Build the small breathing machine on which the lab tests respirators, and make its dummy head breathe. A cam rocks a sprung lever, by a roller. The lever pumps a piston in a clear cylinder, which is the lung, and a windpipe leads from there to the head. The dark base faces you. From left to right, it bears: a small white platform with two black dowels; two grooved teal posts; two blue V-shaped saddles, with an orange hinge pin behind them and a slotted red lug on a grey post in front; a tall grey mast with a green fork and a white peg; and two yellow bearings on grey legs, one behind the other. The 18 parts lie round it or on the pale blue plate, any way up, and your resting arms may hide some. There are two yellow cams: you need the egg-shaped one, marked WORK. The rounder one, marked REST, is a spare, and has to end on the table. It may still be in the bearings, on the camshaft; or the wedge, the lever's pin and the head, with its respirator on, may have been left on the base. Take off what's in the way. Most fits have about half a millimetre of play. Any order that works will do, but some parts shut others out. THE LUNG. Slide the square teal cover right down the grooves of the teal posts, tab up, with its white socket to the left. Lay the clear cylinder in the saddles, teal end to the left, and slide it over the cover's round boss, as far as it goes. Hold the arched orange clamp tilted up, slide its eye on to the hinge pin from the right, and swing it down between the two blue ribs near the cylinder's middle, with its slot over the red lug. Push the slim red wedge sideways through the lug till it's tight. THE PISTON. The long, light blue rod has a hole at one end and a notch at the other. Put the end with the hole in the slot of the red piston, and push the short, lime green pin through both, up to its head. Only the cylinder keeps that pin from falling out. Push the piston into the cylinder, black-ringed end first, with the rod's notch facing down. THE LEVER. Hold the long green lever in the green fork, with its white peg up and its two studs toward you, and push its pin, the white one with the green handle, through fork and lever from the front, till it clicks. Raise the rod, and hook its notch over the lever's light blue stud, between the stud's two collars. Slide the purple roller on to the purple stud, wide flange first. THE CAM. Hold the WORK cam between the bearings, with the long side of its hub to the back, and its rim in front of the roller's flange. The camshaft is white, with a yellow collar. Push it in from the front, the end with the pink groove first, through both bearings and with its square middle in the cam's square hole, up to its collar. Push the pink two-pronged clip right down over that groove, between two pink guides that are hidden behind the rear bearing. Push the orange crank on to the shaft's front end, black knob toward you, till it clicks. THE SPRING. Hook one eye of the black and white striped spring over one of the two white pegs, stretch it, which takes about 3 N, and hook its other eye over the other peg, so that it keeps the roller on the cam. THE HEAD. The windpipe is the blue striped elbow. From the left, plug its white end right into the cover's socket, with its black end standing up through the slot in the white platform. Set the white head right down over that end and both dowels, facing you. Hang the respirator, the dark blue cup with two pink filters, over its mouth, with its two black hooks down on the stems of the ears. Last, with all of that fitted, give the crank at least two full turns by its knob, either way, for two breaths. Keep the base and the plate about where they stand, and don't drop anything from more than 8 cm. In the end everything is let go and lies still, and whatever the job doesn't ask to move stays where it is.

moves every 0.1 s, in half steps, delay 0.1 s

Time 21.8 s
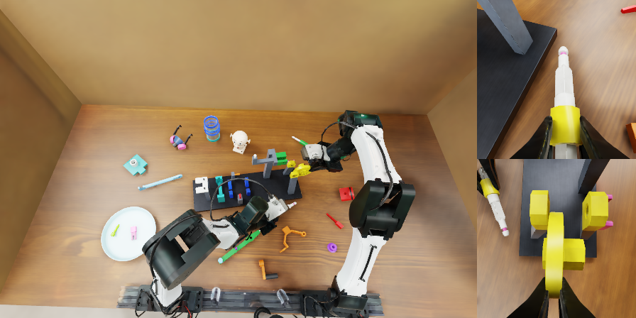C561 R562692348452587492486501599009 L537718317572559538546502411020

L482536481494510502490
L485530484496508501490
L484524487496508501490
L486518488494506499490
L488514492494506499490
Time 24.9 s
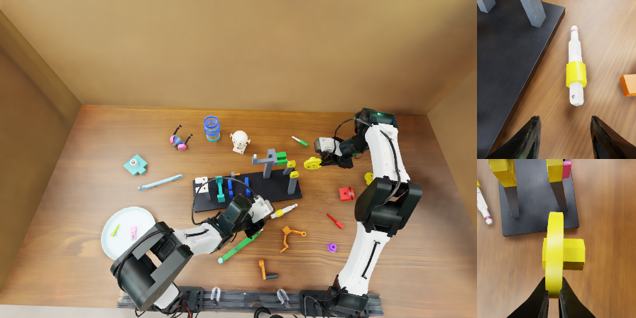C561 R573693354449586501502500600009 L522713314568564536548499412040

R525544516485524510491 L482408555511476491540
R526546517483528511491 L469408558508470494540
R529548520484530512491 L459404561506466495531
R533550522483534514491 L454400564506460495513
R534550524481538515491 L447404565506458495507
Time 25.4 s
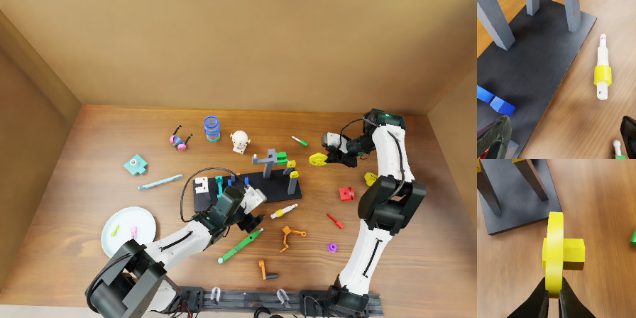C561 R579695358447584507519503598009 L514703320560566544560499420088

R528548519483532514491 L455418556506462495500
R529548518481534515491 L451422557506460495500
R531548519481538518491 L444424558505456496500
R524546517482530516491 L456430550508464494500
R528548516481534518491 L453428553511460494500
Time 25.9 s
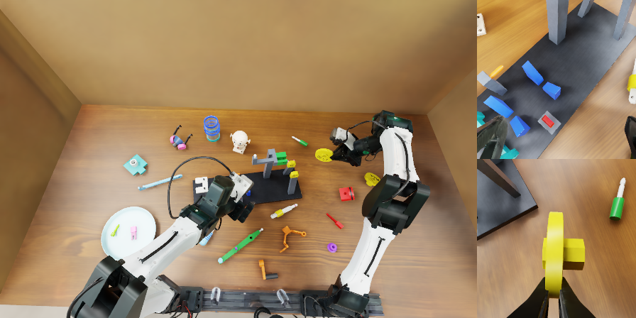C561 R586697363444581517541510591009 L501694328547569555578498437092

R531548519481538521491 L441432552506456495500
R536550523480544523491 L428438560503448498500
R540550522477546526491 L423440564503446498500
R538550519476546527491 L422452562504444499500
R538550519477546529491 L420466561503444500500
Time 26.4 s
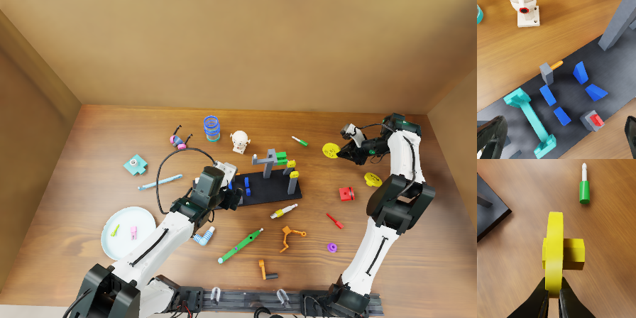C561 R594699368442577527562519576009 L488691335530572562592497460092

R538550519478546530491 L418472557501444502500
R539548517476544531491 L414474556501444502500
R540552512475544536491 L412470557506444501500
R541554513476544534491 L411470555507444499500
R541550513477544536491 L410476551506444501500
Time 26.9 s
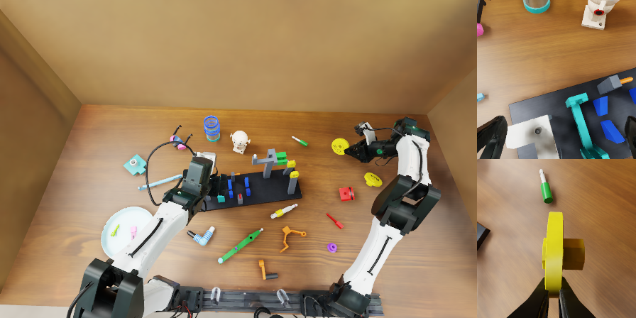C561 R602701372441572538576532557009 L473691342510575565599498487092

R541546510477542536491 L408480548507444502500
R527548504478530530491 L435476537508458501500
R528548506481528531491 L433478538510460503500
R532546508484530531491 L427476543511458501500
R528546506486524527491 L435476541511462501500
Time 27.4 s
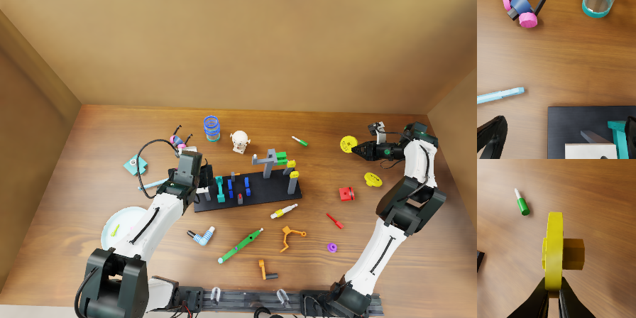C561 R610702375441566547581547536009 L459694347492576564599499514092

R531548501482526529491 L430480538512460503500
R535552503484528531491 L425482537512458503500
R531550504486524527491 L429484533511462504500
R533552500484526531491 L425486531511462504500
R534554498482526532491 L421488532512460506500
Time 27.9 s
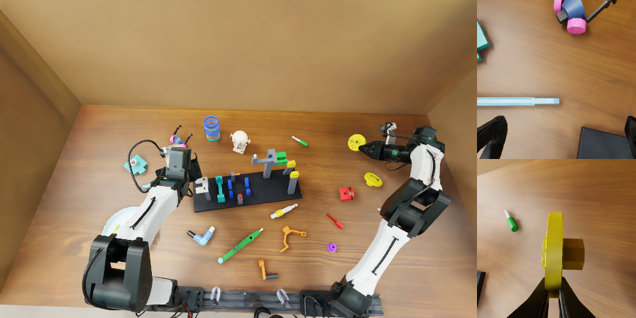C561 R617702376442561554579558521009 L446697351477576561594500535092

R532554498484524531491 L422488531511462504500
R534556498484524531491 L420494528509462505500
R537556499486524531491 L416494529512462506500
R536556497486522531491 L414496527512462506500
R534566491485522532491 L412498521511462507500
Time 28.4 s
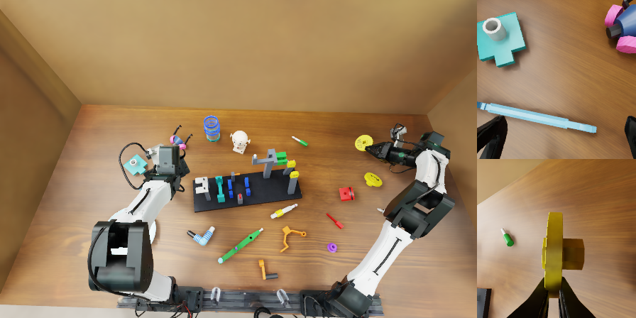C561 R626705377443555561571570504009 L429703353463575554583501555092

R533572490483522534491 L411500520511462507500
R530576486482522535491 L414500520512464508500
R525590480480522536491 L412504518511466507500
R523598477480520536491 L411506517511466507500
R510592474480516533491 L430496515511474507500
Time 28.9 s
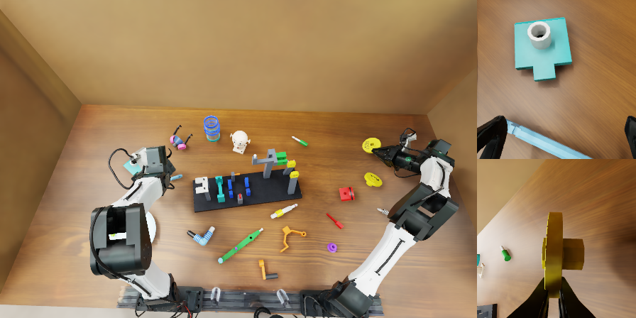C561 R634709376445549568561579492009 L414710354452574547571501570092

R501598476482510529491 L446498525508482507500
R495598481484506525491 L456502538508490507500
R492596483486504518491 L465500533508492507500
R492592483488502514491 L476490521505494506500
R487550490495500509491 L486478518505496506500
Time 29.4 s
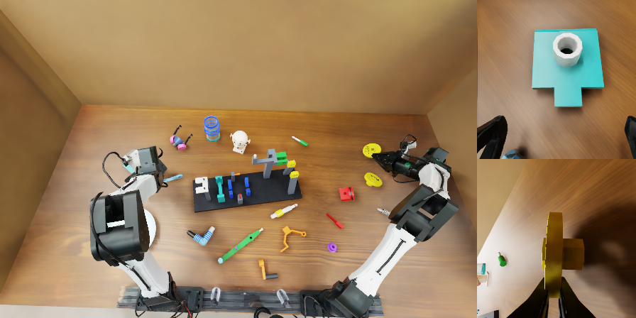C561 R635716376445548569554583486009 L407714355449573545567501575092

R484514500500498503491 L489474519507496505500
R483514498 L489476519507496505500
R488510497 L489476519507496505500
R488510494498498504520 L491480515505496506500
R488510494500498503520 L492488506501496504500
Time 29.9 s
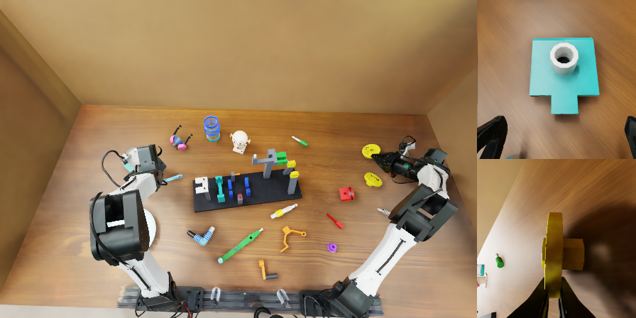C561 R635717376445547569554583486011 L406713357448572546566500575092

R488510494500498503515 L496496501
R488510494
R490508497
R494504499
R514482492502500496500
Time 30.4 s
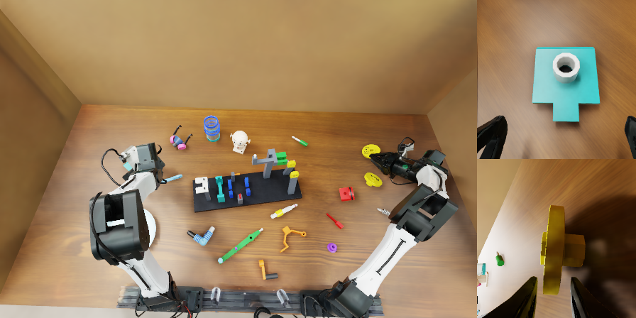C561 R635718375444547569553584486028 L405711358446571546565501576092

R535460483507500492500
R542454482508500491500
R549438479512500483500
R545432470508500478500
R523426461501498476500
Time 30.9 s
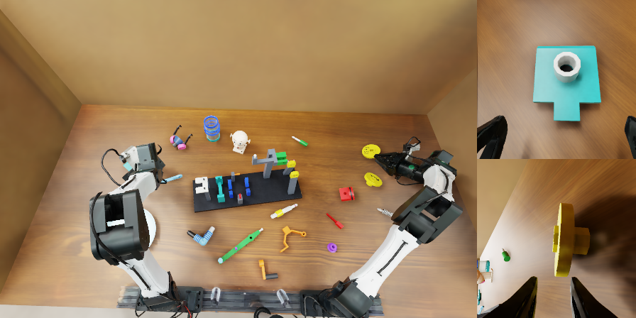C561 R637712371444547568553583486028 L405712358446571545565501576092

R505424458498496471500
R500448464496496475500
R491460466493494475500
R482470468490494475500
R475464469489494473500
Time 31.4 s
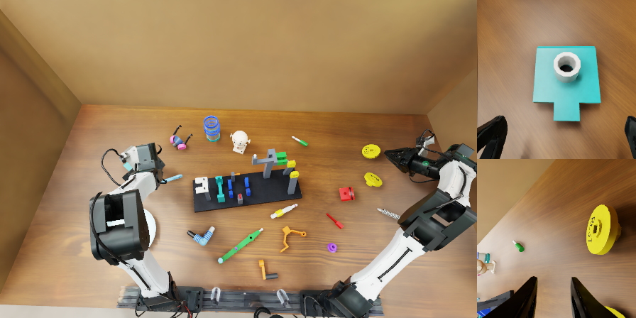C561 R636696365448553567563577489028 L405711358446571545565501576092

R477450465491494469500
R475444461492494468500
R476454460492496468500
R477462455491496469500
R476466450489496470500
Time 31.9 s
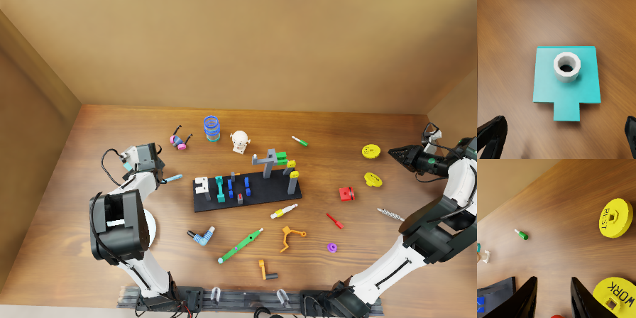C561 R630680357458562566577563489028 L405711358446571545565501576092

R477470452489498470500
R475472449488498469500
R472474443488498469500
R474478444486498470500
R474482439486498470500
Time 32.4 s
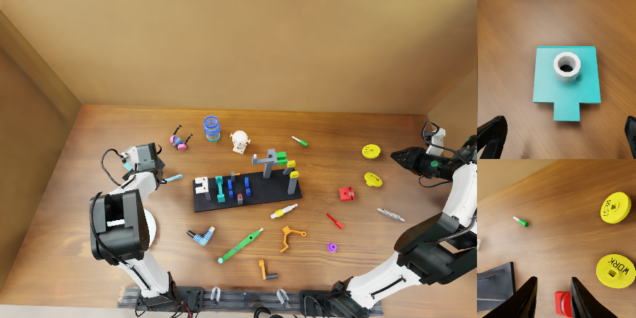C561 R624670347467569564586550489028 L405711358446571545565501576092

R473486437486500470500
R475490436488500472500
R473492434488500472500
R474494431486498470500
R476498435485498471500
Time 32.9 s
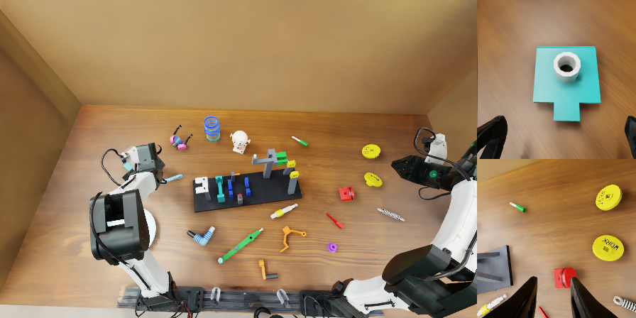C561 R616661334480575563593534489028 L405711358446571545565501576092

R478498433485498471500
R477500432486500473500
R478504433486500473500
R477500432488498472500
R475500430486498473500
